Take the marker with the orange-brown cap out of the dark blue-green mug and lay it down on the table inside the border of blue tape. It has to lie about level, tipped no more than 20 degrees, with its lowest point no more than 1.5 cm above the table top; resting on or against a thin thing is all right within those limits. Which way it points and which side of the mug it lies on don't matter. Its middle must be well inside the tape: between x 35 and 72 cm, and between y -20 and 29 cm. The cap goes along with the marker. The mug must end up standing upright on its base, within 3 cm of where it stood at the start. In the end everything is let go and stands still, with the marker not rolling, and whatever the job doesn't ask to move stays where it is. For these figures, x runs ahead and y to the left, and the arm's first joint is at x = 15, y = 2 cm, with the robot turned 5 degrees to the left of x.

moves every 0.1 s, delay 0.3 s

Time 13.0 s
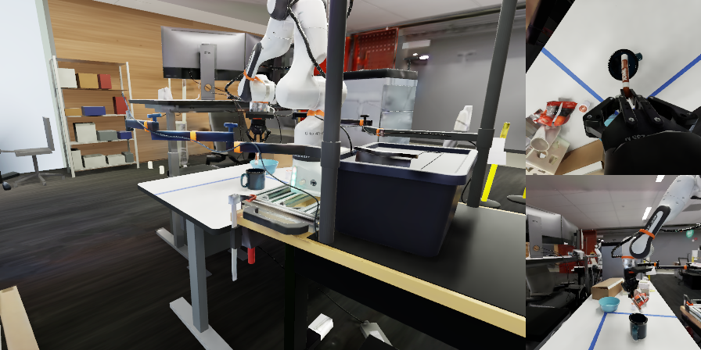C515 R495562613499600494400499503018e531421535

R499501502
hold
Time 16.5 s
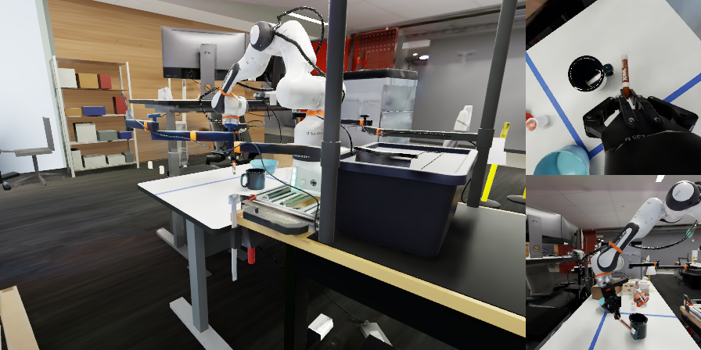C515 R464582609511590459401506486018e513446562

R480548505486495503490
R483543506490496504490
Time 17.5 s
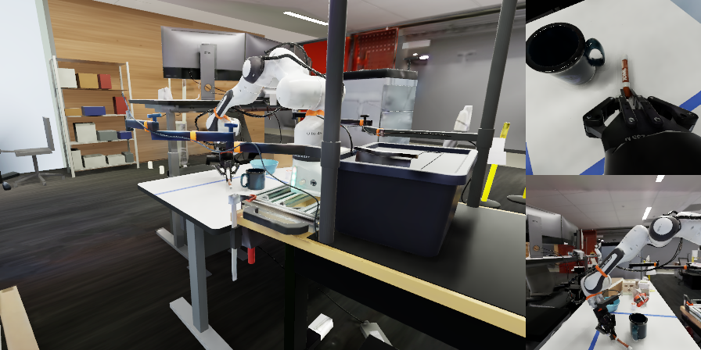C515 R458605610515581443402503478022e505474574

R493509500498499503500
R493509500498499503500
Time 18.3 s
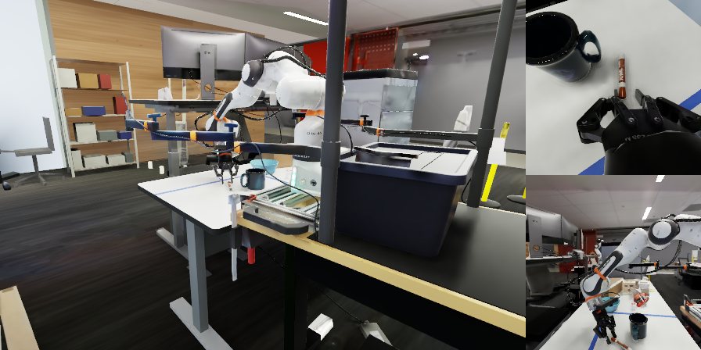C515 R456608610513580442403500477045e505478575

R500477506500500500516
R499460511500500500540
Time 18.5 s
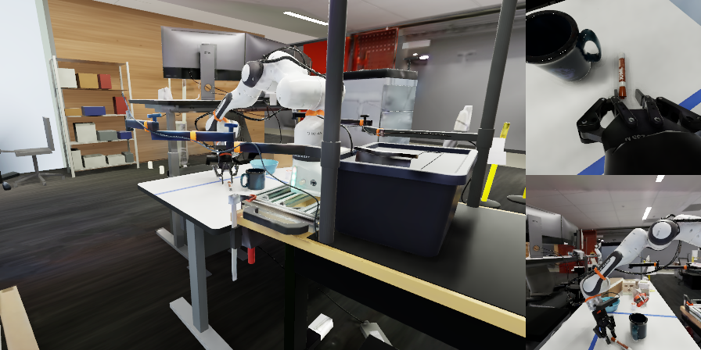C515 R456608610513580442403500477045e504478575

R498445516501500500532
R498435518501500500524
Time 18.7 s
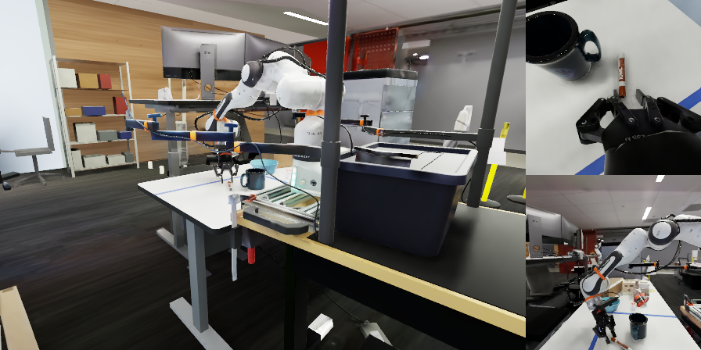C515 R455607611513580442403500477052e504478575

R499432518501500500515
R501451512500500499507
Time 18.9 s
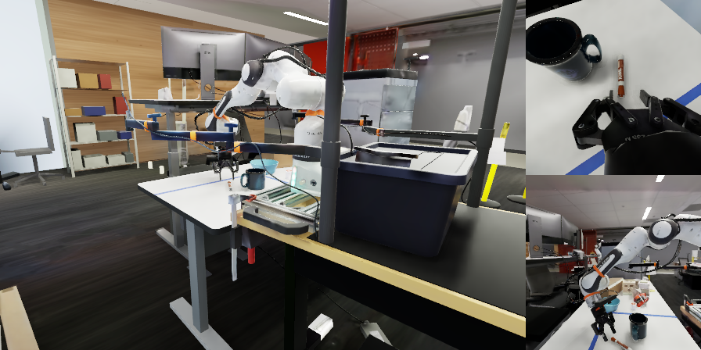C515 R455602612513580442403500477068e505477575

R503472505
R504491500
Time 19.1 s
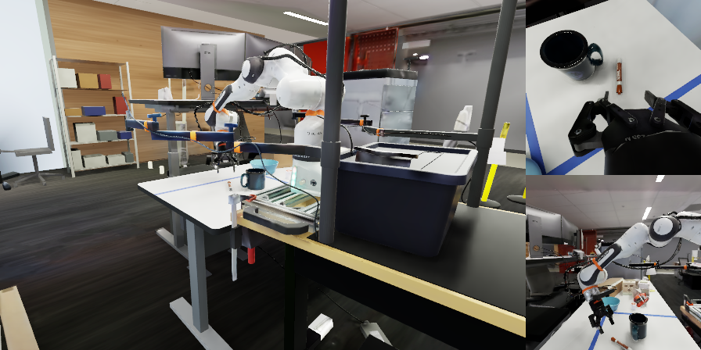C515 R454593616513580442403499477085e505473574

R504501498
R504503498
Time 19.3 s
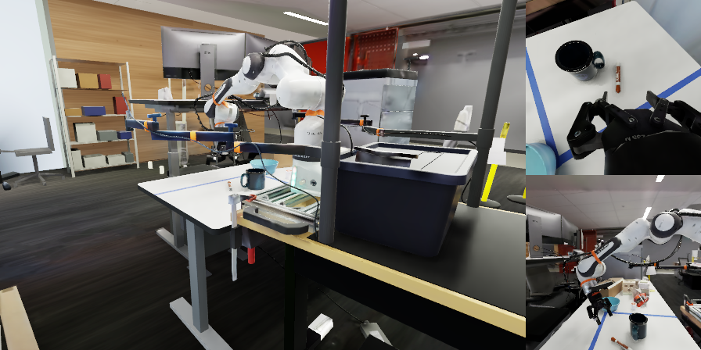C515 R453584618514581442403499476088e506470573

R503503498
R503502498
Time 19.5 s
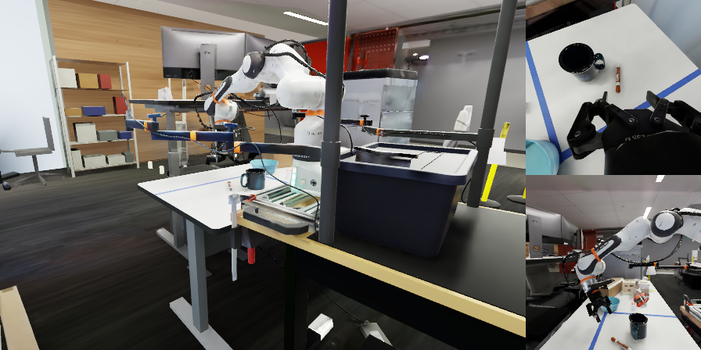C515 R453583618514580442403499476088e506470573

R502501498
R502500499
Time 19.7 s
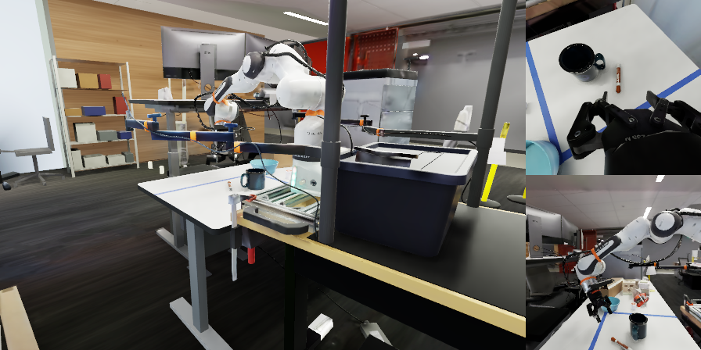C515 R454583618514580442403500476088e506470573

hold
hold
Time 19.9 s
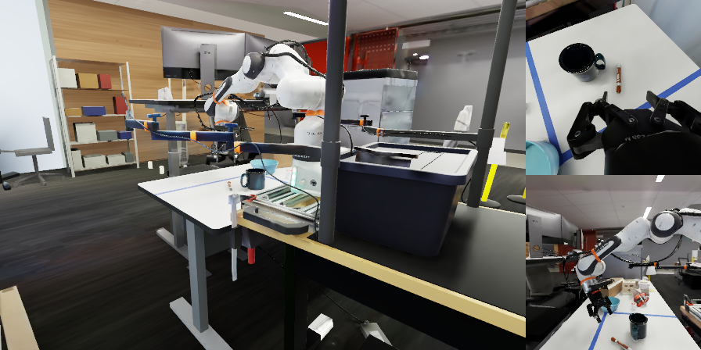C515 R454584618514580442403500476088e506470573

hold
hold
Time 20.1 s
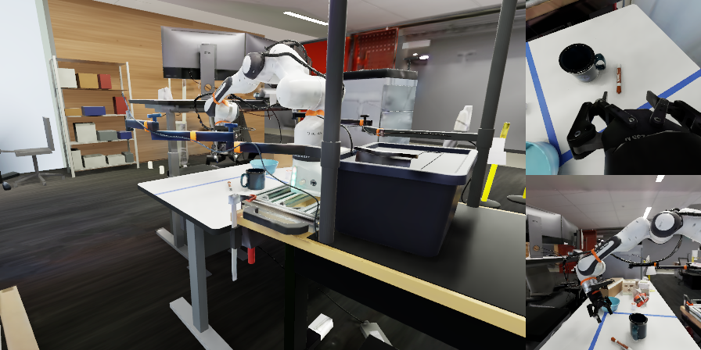C515 R454584618514580442403500476088e506470573

hold
hold
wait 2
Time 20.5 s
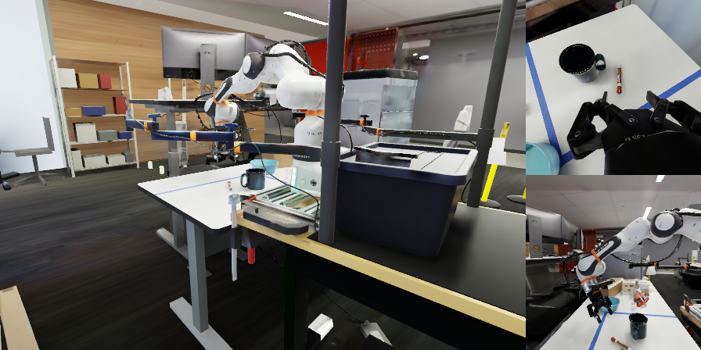C515 R454584618514580441403500477088e506470573

hold
hold
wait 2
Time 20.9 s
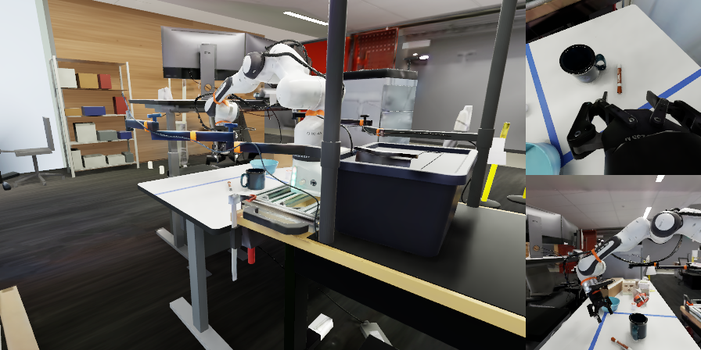C515 R454584618514580441403500477088e506470573

hold
hold
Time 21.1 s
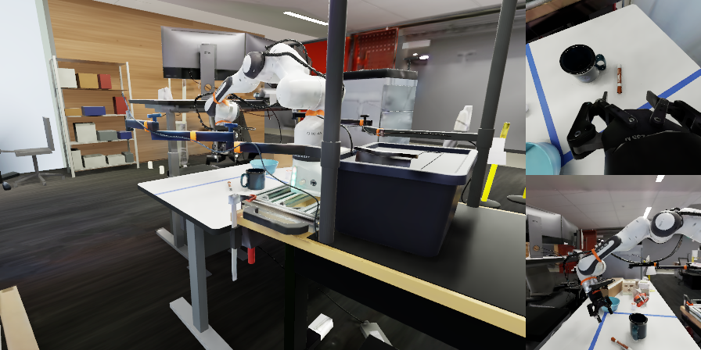C515 R454583618514580442403500477088e506469573

hold
hold
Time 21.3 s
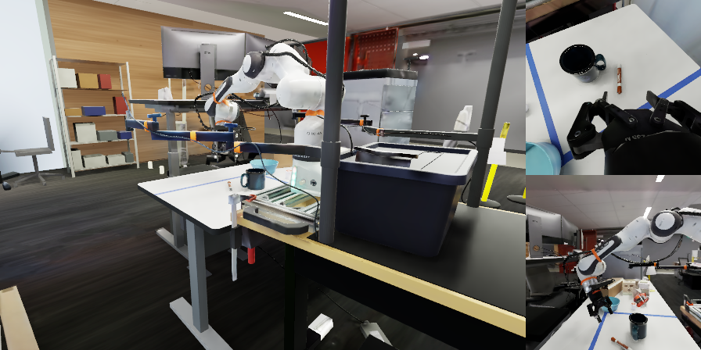C515 R454583618514580442403500477088e506469573

hold
hold
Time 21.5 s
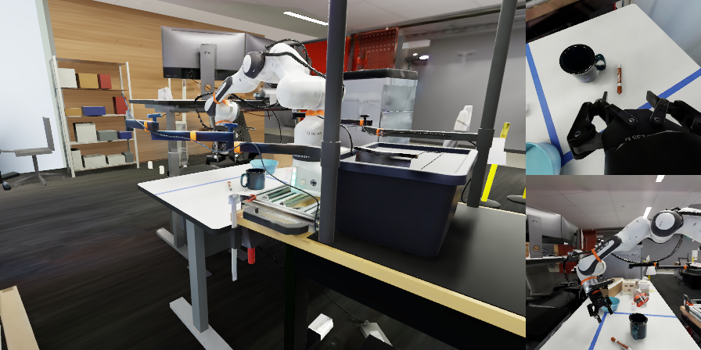C515 R454583618514580442403500477088e506469573

hold
hold
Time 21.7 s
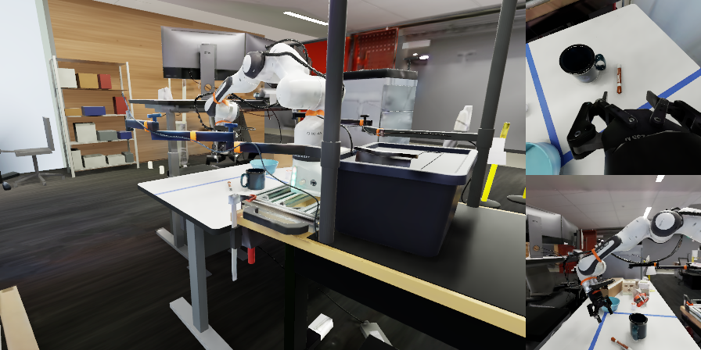C515 R454583618514580442403500477088e506469573

hold
hold
